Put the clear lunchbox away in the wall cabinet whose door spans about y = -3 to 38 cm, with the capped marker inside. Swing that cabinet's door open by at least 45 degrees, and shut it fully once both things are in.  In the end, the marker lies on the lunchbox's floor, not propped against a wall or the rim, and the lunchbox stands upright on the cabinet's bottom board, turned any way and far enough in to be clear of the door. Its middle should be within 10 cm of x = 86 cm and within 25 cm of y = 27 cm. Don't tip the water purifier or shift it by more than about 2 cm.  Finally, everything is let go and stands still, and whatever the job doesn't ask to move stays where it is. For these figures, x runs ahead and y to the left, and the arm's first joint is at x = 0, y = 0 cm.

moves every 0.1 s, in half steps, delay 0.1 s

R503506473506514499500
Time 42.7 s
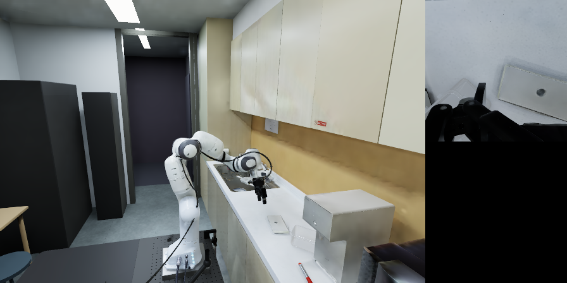C512 R580667560518595476487526596088e463567531

R504512447512528501500
R505518423518540500500
R508520411522548499500
R507520409522550497500
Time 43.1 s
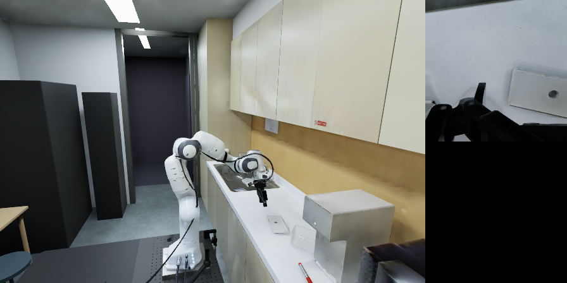C512 R581668553514597479499521598088e463567530

R506520413522550495500
R506518415522550495500
R504518417524550495500
R504518415524550495500
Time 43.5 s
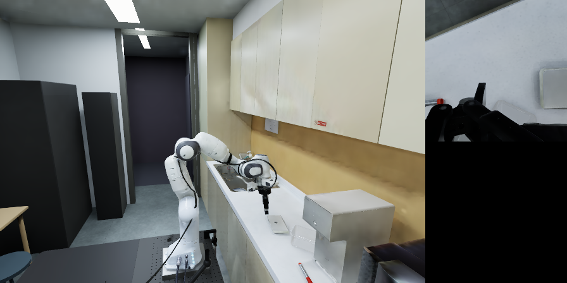C512 R582671540510599486524512596088e464567529

R506518415522550495500
R508520414521550493500
R510522414521550493500
R512524414519550494500
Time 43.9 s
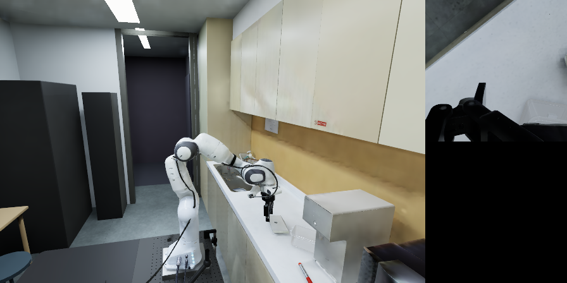C512 R583674526508599494547501588088e465567527

R514524412520552496500
R516526410518552496500
R518526409517552494500
R521526407515550494500
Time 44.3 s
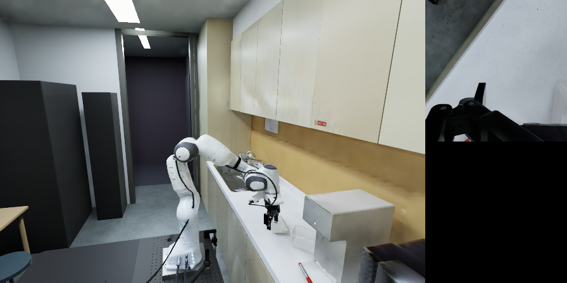C512 R584677513510600501567493574088e467567525

R523526407515550494500
R520518431509538495500
R526518431507538495500
R530518428507540493500
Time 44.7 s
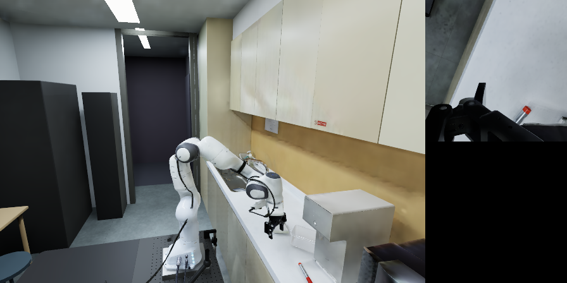C512 R585681500512599505582487556088e471567523

R527514438507534495500
R528518426505536495500
R531520420505538493500
R530518428503534494500
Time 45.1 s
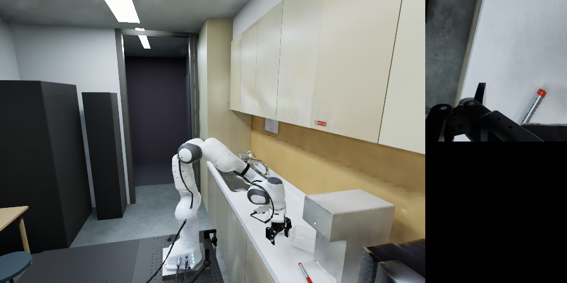C512 R587683491516599506590483541088e476567522

R531520422503536494500
R531520422503536494500
R532518426503536494500
R526514445502526496500
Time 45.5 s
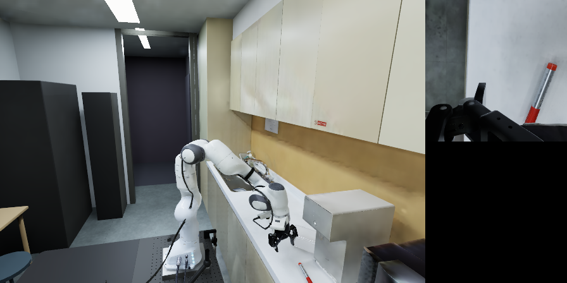C512 R590686480519598504595480525088e481568520

R522512451502522496500
R521510457502520496500
R521508459502520496500
R517506460502518496500
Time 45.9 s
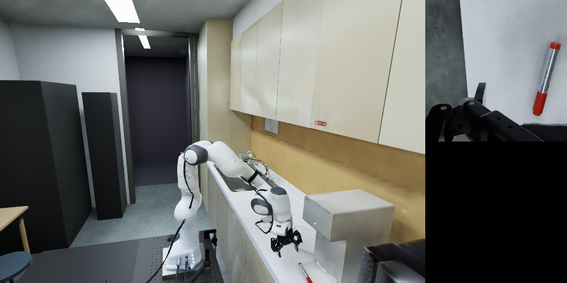C512 R592689474521598503597479515088e485569518

R516506464502516498500
R516504468502514498500
R515504470500514498500
R515504472500514496500
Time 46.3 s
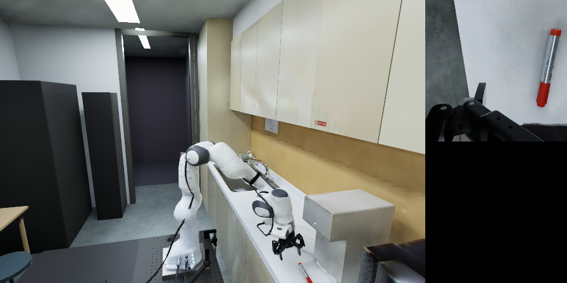C512 R593690470521598502597479509088e487570517

R515504472500512496500
R511504477500510496500
R510502481502508498500
R508500485502506498500
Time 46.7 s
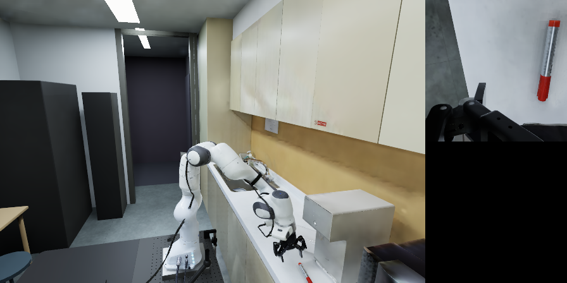C512 R594690468522597501597478505088e489570517

R509498487
R507498489
R507498489
R505498491
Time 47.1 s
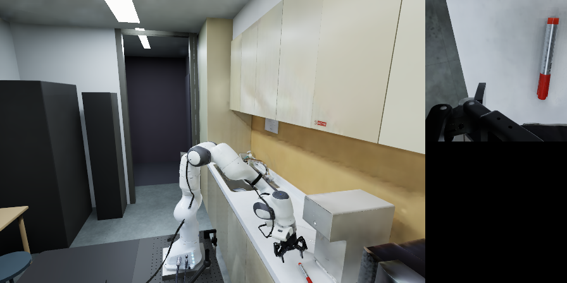C512 R595690467523597501597477504088e489570516

R503500494
hold
hold
hold
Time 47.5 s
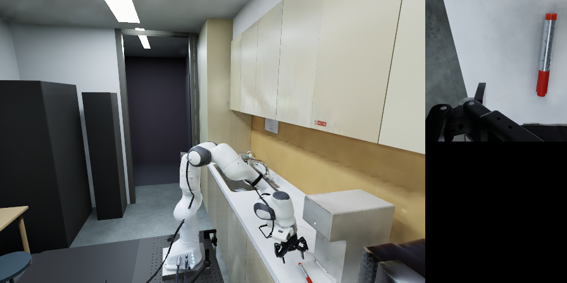C512 R595690466523597501597477503088e490570516

hold
hold
R519522506498500500480
R535546510498500500480
R535548510498500500484
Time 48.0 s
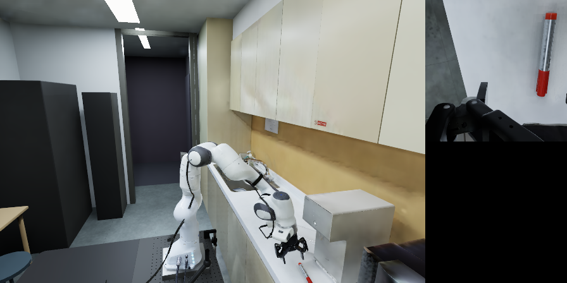C512 R596691466523597501597477503079e491571516

R550560512500500500477
R558562513500500500484
R550546510500500500487
R552542510498498500485
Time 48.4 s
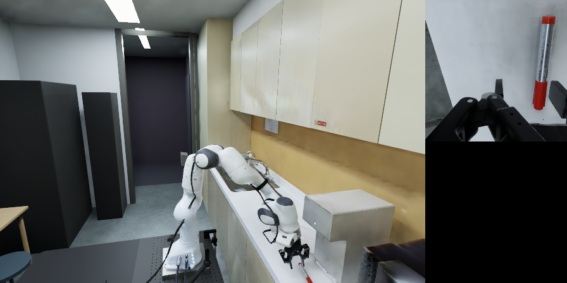C512 R601699467523597501597477502053e499574515

R549534508498498500488
R549530508500498500492
R541522507
R533522504
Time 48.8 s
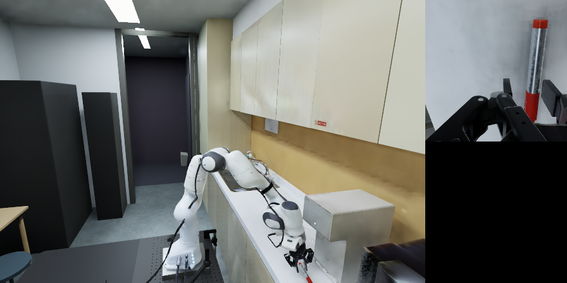C512 R608704468523597500597477503039e506577514

R527522503
R521520504
R519520506
R517518506
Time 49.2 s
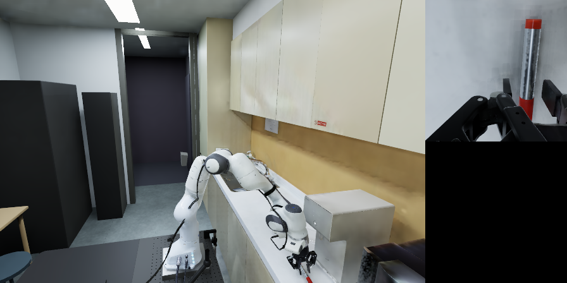C512 R611708468523597501597477502040e510580513

R515518506
R511518505
R509514505
R507508505498498498495
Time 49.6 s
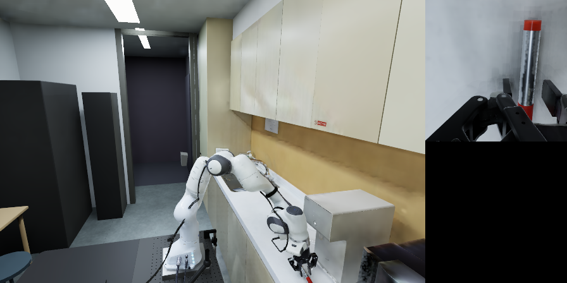C512 R612710468523597501597477502040e512581513

R507504505498498498495
R505500505
R503500506
R503500506
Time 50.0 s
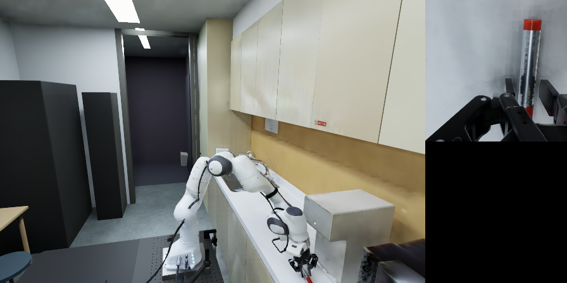C512 R613711468523597500597477502035e513582512

R503500506
R501500506
R500500504
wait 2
R498500500500500500493
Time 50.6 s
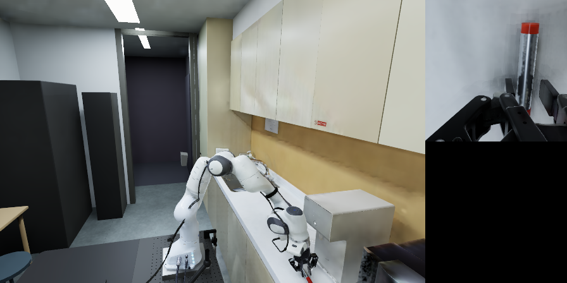C512 R613711469523597500597477503035e513582513

R498500500500500500493
R498500500500500500495
R498500500
hold
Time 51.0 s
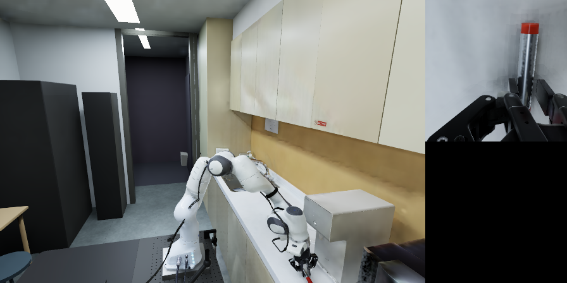C512 R613711469523597500597477503027e513582513

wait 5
R498500500500500500472
R498500500500500500472
R498500500500500500476
R498500500500500500484
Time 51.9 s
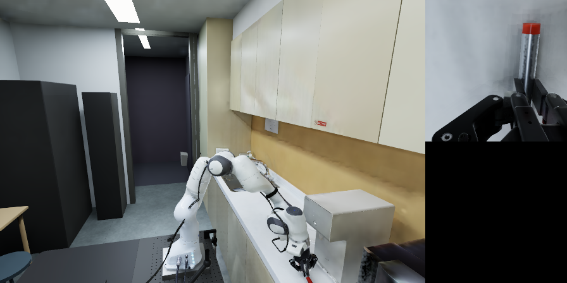C512 R613711469523597500597477503016e512582513

R498500500500500500484
R498500500500500500484
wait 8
R476474521
R455448542
R443434563500496502490
R440424575500492502490
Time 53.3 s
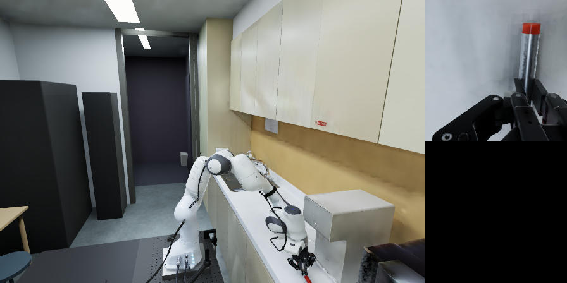C512 R611710471523597500597477503016e510580514

R441428577500492504490
R441438581501488506490
R439446582501486510490
R441450583501482510490
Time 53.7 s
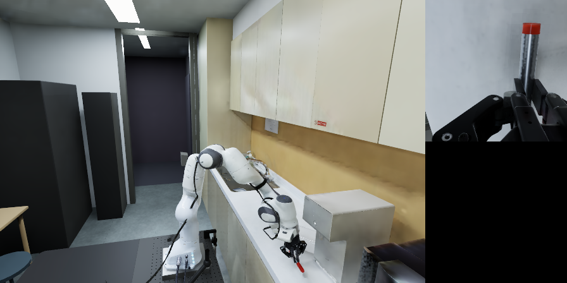C512 R604701483523597501597477510016e499574518

R453460564501488510490
R457458565499486510490
R460458569499484510490
R461456577499482510490
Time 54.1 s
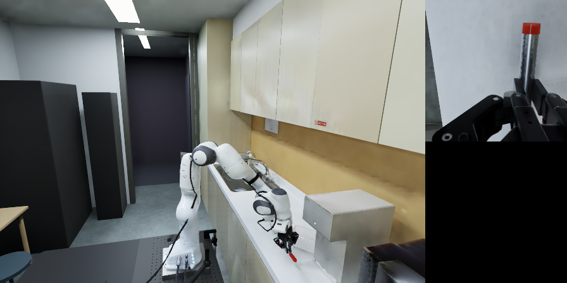C512 R598697493520598503596479519016e491570521

R468450584497476512490
R476446587496472515490
R484452568495478513490
R503452564494474515490
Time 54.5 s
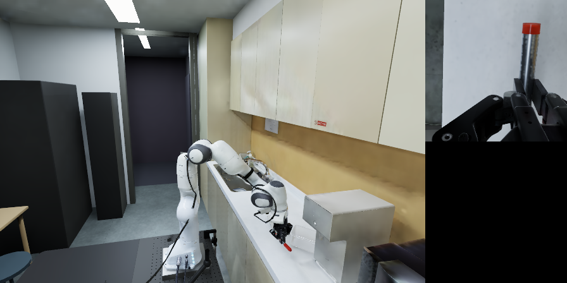C512 R595692506516599506593484532016e485569523

R521450560490470517490
R525458541492474515490
R549460537490470515490
R564466529490466517490
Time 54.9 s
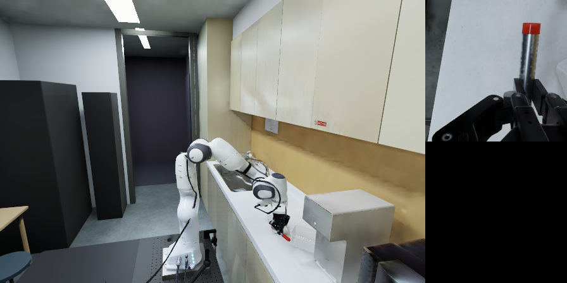C512 R595687517510599505589489545016e483568525

R565474519490472515490
R580480517490470515490
R592484511489468513490
R589486508491470513490
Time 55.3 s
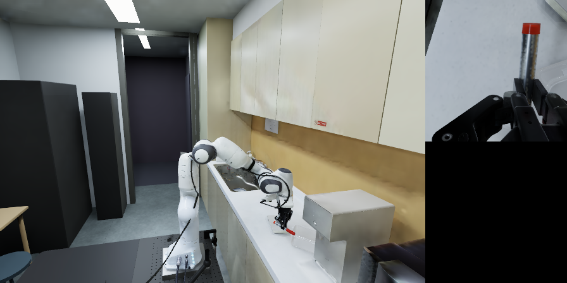C512 R603683522505600503581494558016e489570525

R601490502493472511490
R606492496493472509490
R608494493493474509490
R587496490493480509490
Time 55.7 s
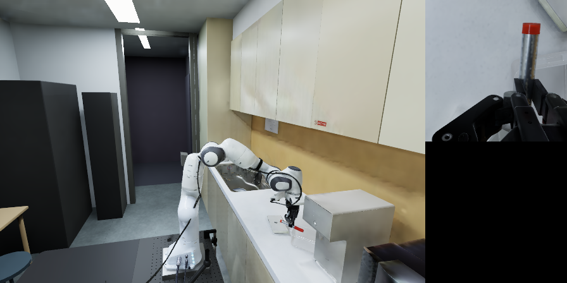C512 R615682524503600502571496570016e500574526

R579496489493484509490
R569496488495486507490
R563492489495486507490
R557492487495488507490
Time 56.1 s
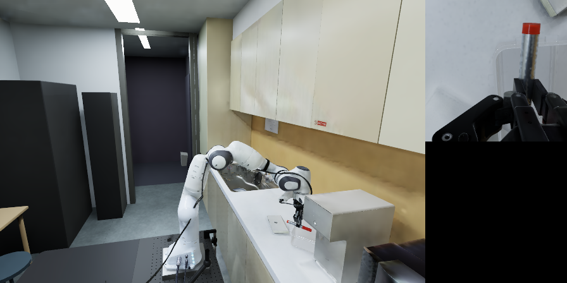C512 R625682524502600502565498576016e509578526

R549492486495490507490
R543494487495492505490
R537494486496494504490
R533494486496494504490
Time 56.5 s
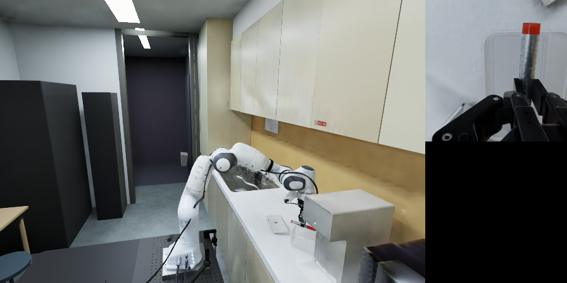C512 R631682525502600502561498579016e514582526

R530494484497494506490
R528494485497494506490
R524494485497496506490
R518494486496498504490
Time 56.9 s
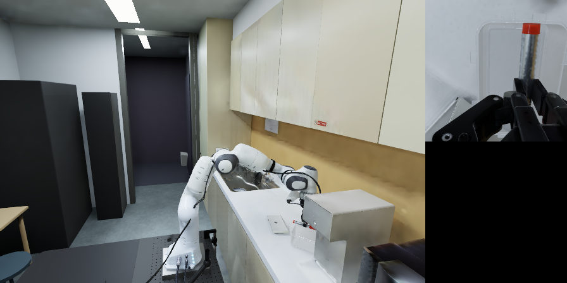C512 R634682525501600501558498581016e516583526

R512494484496500504490
R508494485496500504490
R508494485496500504490
R508494485496502504490
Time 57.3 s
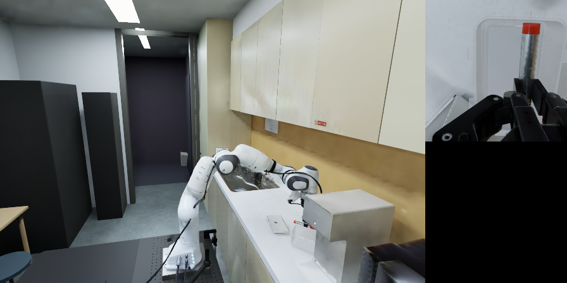C512 R635682525501600501558498582016e517584526

R509494487
R507496491
R504498496
hold
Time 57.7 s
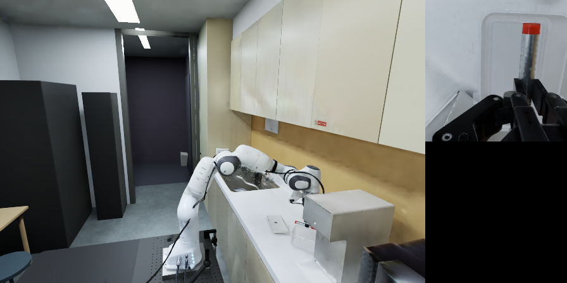C512 R636681523500600500557500582016e519585525

hold
hold
hold
hold
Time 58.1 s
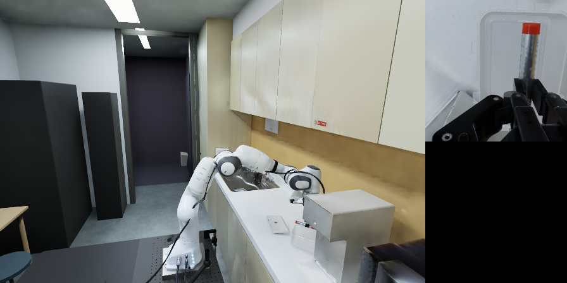C512 R636681523500600500558500581016e519586525

hold
R504528500495500495490
R508558499490502487490
R510564499490502485490
R506582503492502487490
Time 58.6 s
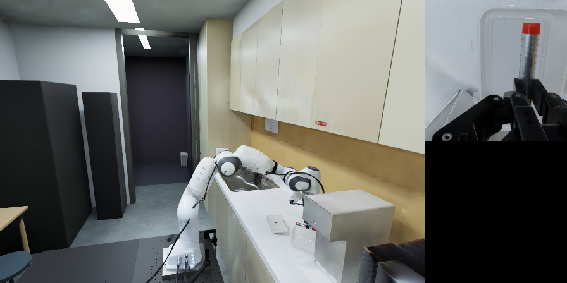C512 R637684522501600498559501581016e520586525

R502582504495500491490
R502568502497500492490
R504560500497500492490
R504552498497500492490
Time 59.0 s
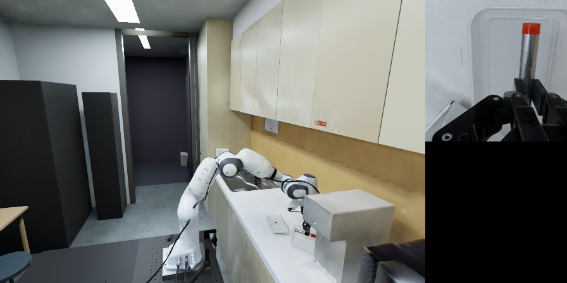C512 R637695523503600495559502580016e522588526

R504546498497500492490
R504540498497500494490
R504534500499500494490
R504526500499500494490
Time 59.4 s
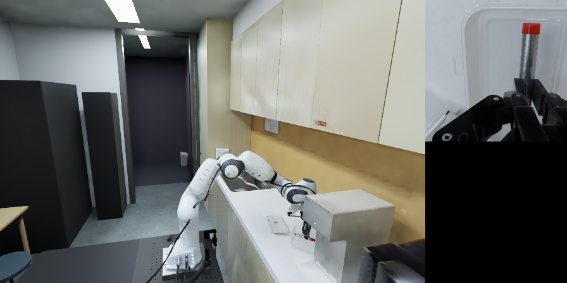C512 R637702523503600495560502580016e524590526

R504524500499500494490
R504522500499500494490
R504524500499500492490
R504524500499500492490
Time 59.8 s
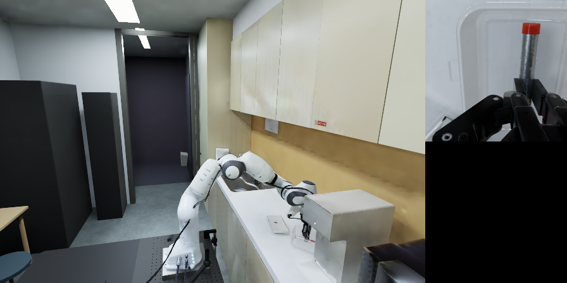C512 R637705523503600495560502580016e525591526

R502520498499500494490
R502514498499500494490
R504508498499500494490
R504504498499500494490
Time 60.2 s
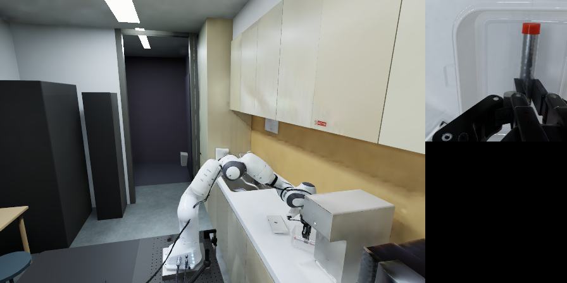C512 R637707523503600495560502580016e526592526

R504504498499500494514
R504504498499500494508
R502504500497500494508
hold
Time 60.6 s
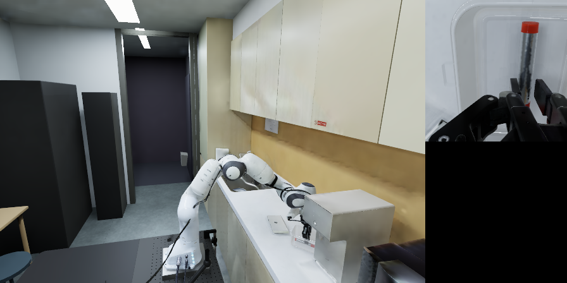C512 R638707522505600495560501580024e526592526

R496500502
R496498500
R496496498
R496494498
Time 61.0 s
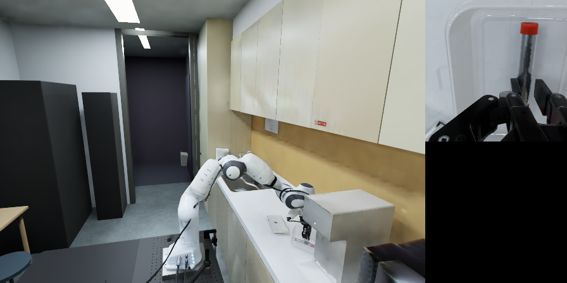C512 R638708523506600494559501580024e526592527

R496494498
R496494500
R496496500
hold
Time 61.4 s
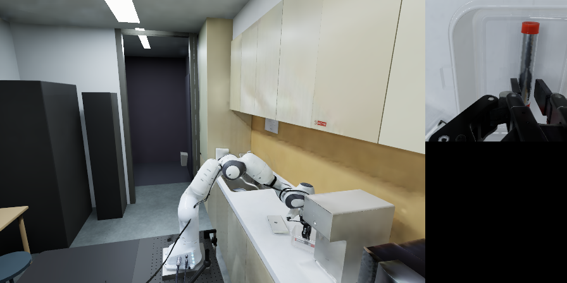C512 R638708523507600494560501580024e525591527

hold
hold
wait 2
R502458500
R502414500
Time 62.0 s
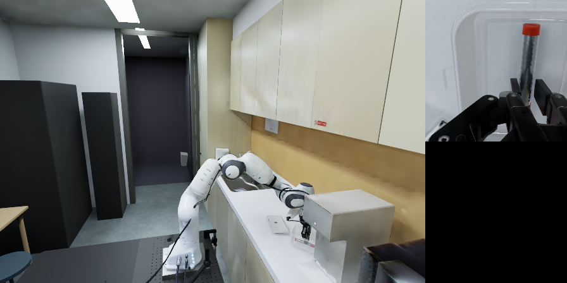C512 R637707523507600494560501580024e524590527

R500376502502498500500
R495354505
R490362519504488496500
R486378532505480489500
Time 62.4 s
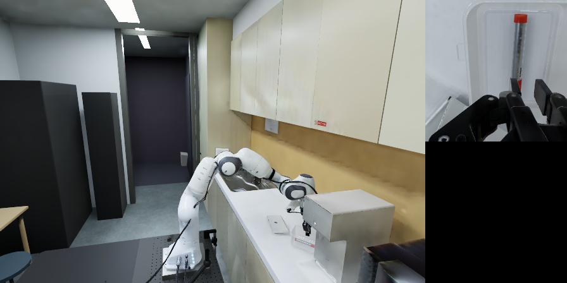C512 R638691523510599494560499580024e519585527

R480402551506470481500
R471420562507462475500
R470426568508458469495
R466428568510458467495
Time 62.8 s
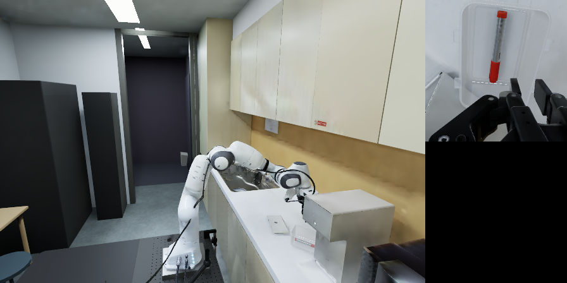C512 R638675530521598497548492587023e509578527

R465426564510458465495
R465422562508458465500
R467422560508458463500
R469420560506458463500
